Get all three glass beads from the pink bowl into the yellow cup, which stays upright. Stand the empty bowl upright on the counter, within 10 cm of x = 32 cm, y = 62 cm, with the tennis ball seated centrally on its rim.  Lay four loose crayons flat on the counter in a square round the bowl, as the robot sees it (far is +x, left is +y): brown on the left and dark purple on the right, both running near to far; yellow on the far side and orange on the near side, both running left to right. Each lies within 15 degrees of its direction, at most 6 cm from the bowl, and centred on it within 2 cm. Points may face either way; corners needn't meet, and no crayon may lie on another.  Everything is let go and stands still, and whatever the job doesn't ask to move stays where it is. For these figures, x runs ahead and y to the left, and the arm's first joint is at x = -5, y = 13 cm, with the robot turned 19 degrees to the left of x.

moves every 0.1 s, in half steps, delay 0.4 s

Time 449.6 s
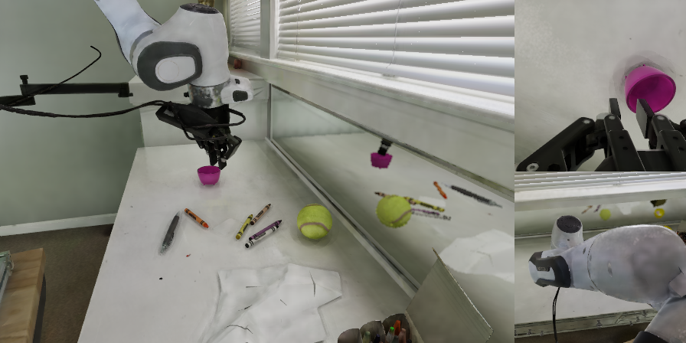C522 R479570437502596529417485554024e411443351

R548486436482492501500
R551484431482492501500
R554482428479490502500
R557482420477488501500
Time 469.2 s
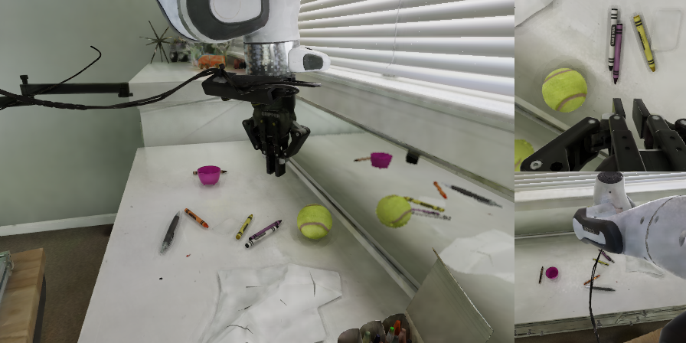C522 R509558393506600506425500567017e410440341

hold
hold
hold
hold
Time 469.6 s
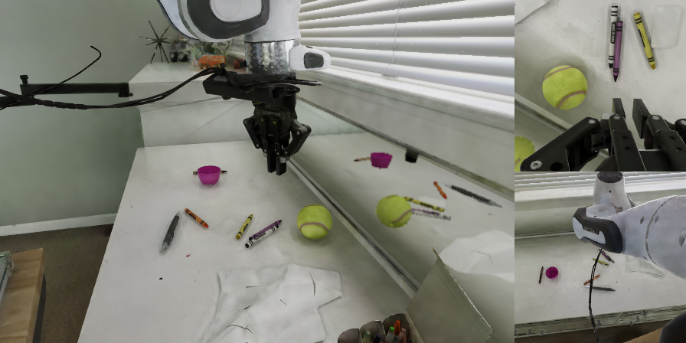C522 R510558393506600506425500566017e410440341

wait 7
R503528502500500500507
R505558504500500500507
R505586506500500500506
R505600506
R502598507
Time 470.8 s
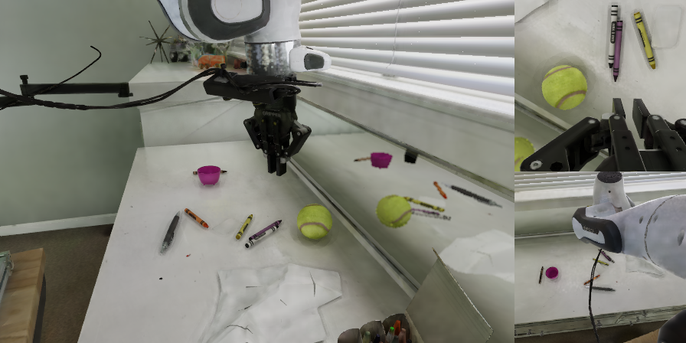C522 R510559393506600506425500566018e412441342

R499570504
R498554503
R498540503
R498534503
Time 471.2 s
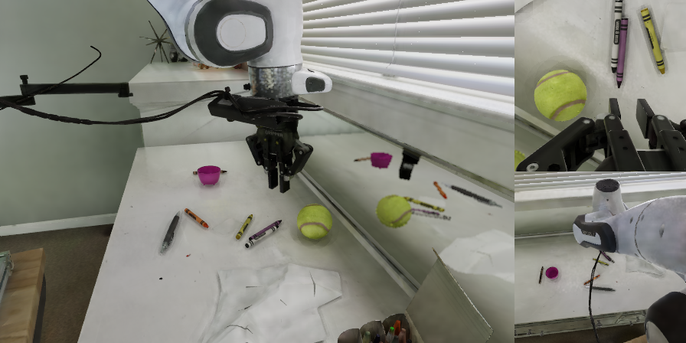C522 R511571394506600506425500567024e417444345

R498532503
R498528503
R498524503
R498520503
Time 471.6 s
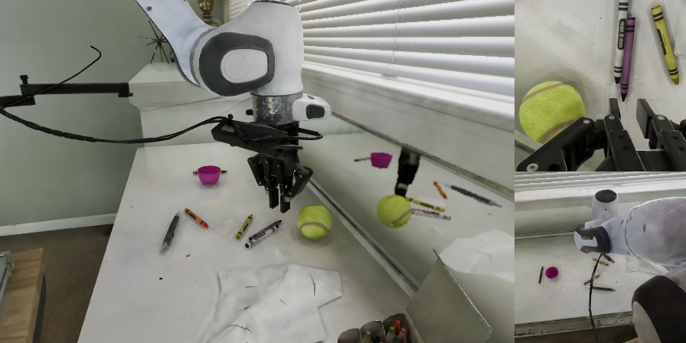C522 R512579394505600505426501567024e421447348

R496520505
R496516505
R496514505
R498512503
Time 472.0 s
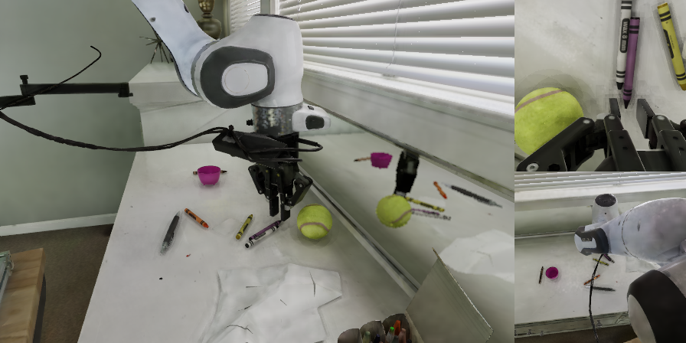C522 R512583394505600505426501567024e423448349

R498508503
R498504503
R498502503
R498500503
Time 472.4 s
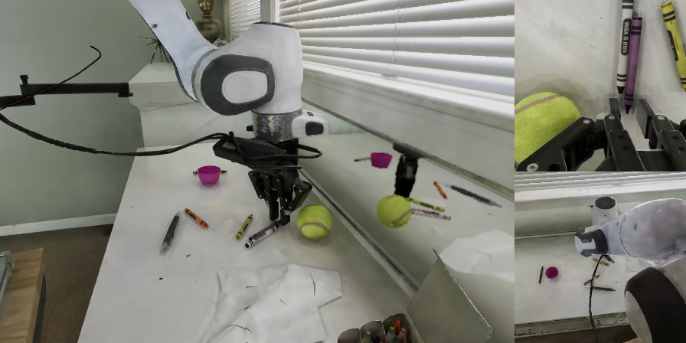C522 R512585395505600505426501567024e424449350

R498500503
R496500502
R496502502
R496502499
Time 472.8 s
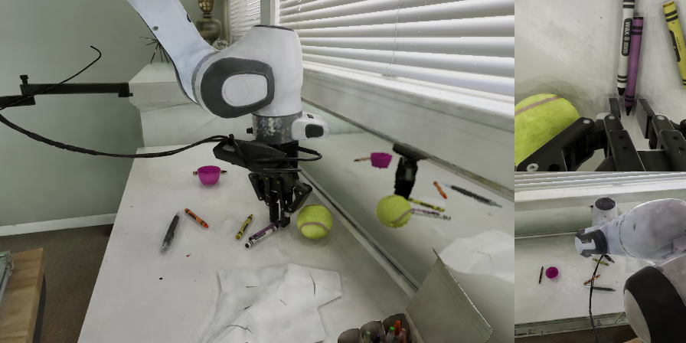C522 R512586395506600506426501567024e425449350

R497502498
R497500498
hold
hold
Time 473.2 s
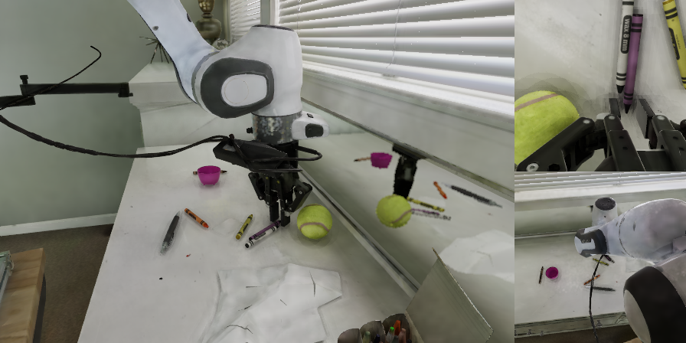C522 R512586395506600506425500566024e425449350

hold
R500498497500500500476
R498498499500500500476
R498498499500500500479
R500498500500500500489
R500498500500500500493
R500498500500500500493
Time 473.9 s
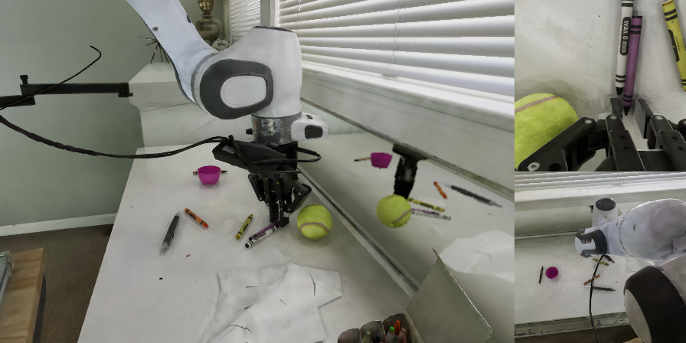C522 R512586395506600506425500566011e425449350

R500498500500500500493
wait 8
R497474498
R495450496
R492418494
R486394489
R485414486
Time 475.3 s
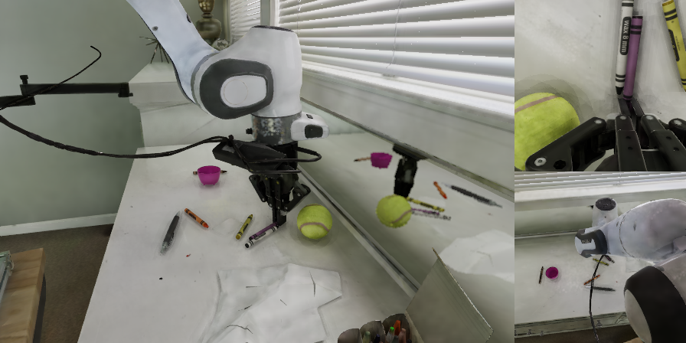C522 R512586395506600506425500566007e424449349

R487444488
R488478486
R490502487496500505493
R491510488496500505493
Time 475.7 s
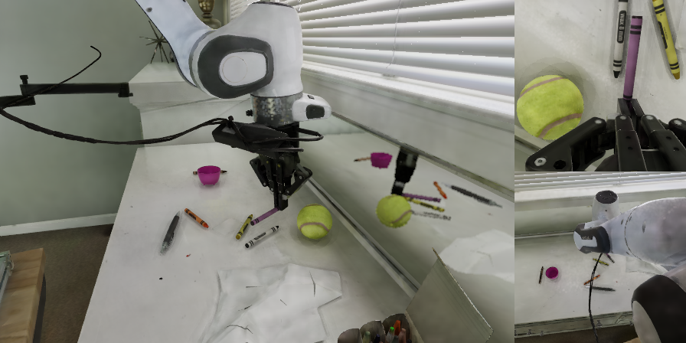C522 R512573396507599508425500566007e420446347

R493510490
R498506493
R501504496
R504502498
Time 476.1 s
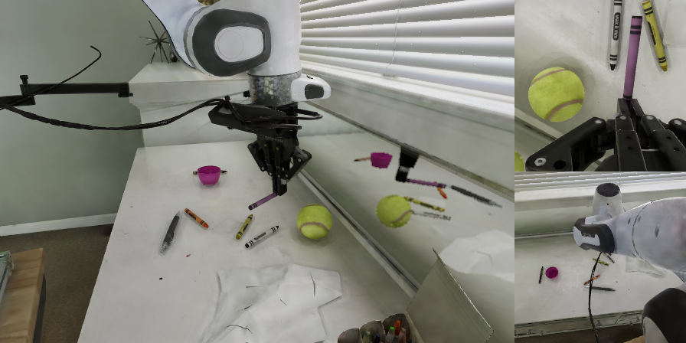C522 R511570395507599508425500566007e416443345

R506502499
R504500501
R503500502
R503500502
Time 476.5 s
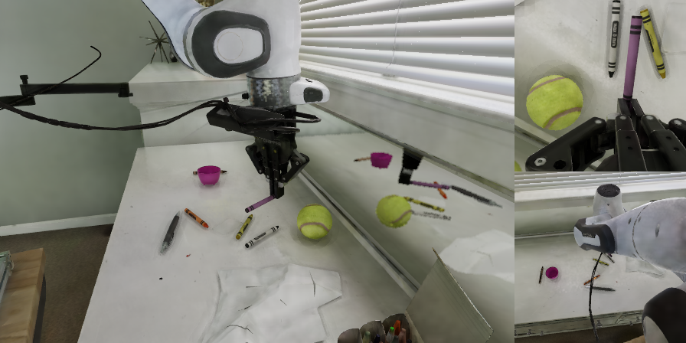C522 R510571394505600507425499567007e416443345

R503500502
R503500502
R503500502
hold
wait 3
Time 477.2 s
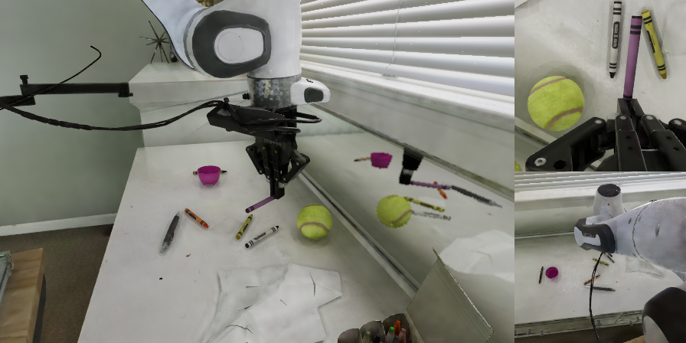C522 R510571394505600507425499566007e417444345

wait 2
R482500524500514500493
R464500548500526500493
R461498553500528500493
R451498563498532499493
R445498564500536500493
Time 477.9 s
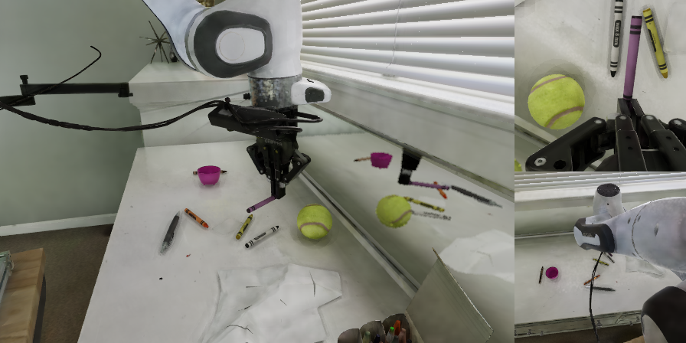C522 R511571394505600507425500567007e416444346

R444498558500538500493
R439498562500540500493
R435498564500542500493
R439496559501540498493
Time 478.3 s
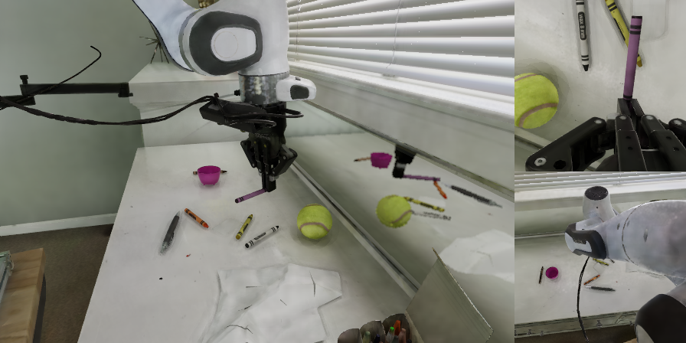C522 R505571404506600505435500576007e415444348

R435498561501540498493
R434498563500542500493
R437500558500540500493
R439512559500540500493
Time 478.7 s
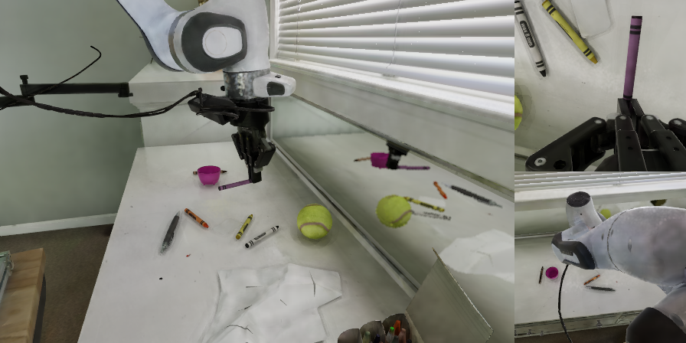C522 R498571415507600504451500587007e413444351

R443524560500540500493
R448530556502540501493
R465544541502532501493
R481548528503522500493
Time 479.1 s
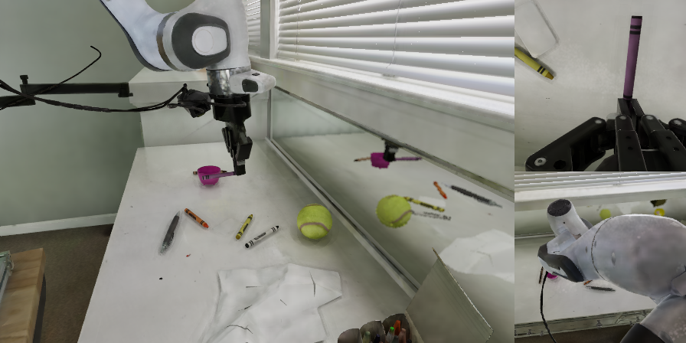C522 R489571425508600502467501594007e411444354

R495548516501516498493
R503544512502512497493
R503536512504510498493
R502530514505510496493
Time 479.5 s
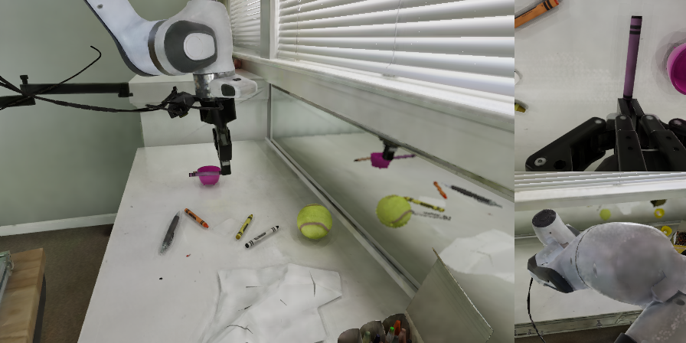C522 R482576431507600500482501598007e411445357

R500524513505508496493
R500522513504508498493
R499520512504506498493
R499520512504506498493
